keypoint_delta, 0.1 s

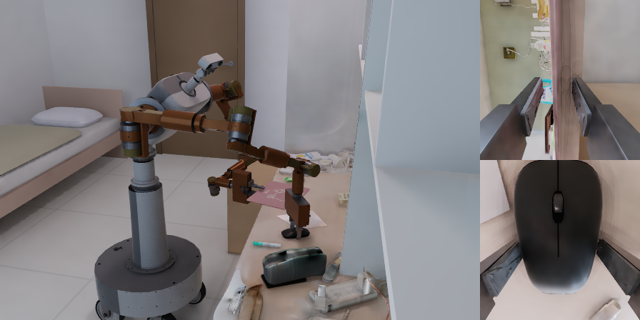R 216 844 1501, 0 100 1, 22 0 -97, 62. L 105 860 1924, 88 -1 -48, 1 100 0, 24. Base. Camera 861, 0 34 94, 100 0 0

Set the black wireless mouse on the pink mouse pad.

R500500500503500489497500511 L500500500500490500500510500 B500500500
